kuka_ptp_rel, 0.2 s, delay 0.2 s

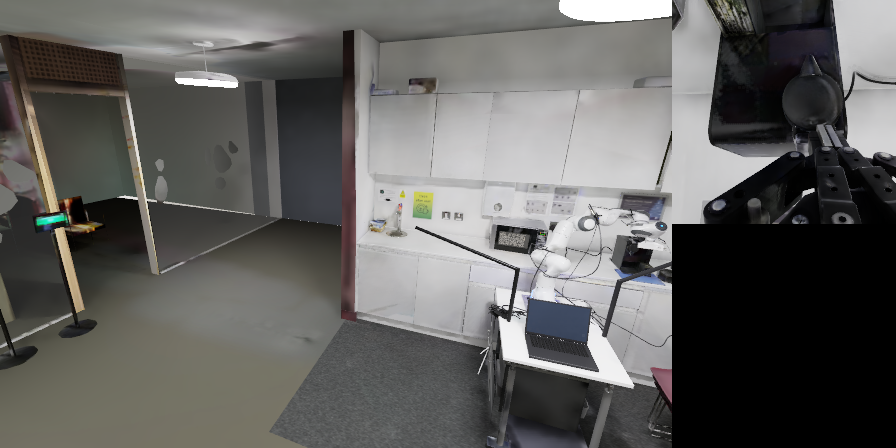R joints -40 26 -35 -85 69 113 -91, 433 -637 266, 78 -5 -63, 7 100 0, 0. Camera -2589 581 1160, 88 36 -30, 37 -93 0

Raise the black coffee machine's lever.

PTP_REL {A1 -0.39, A2 0.06, A3 0.30, A4 0.31, A5 -0.19, A6 -0.43, A7 0.08}
GRIP(0.4)
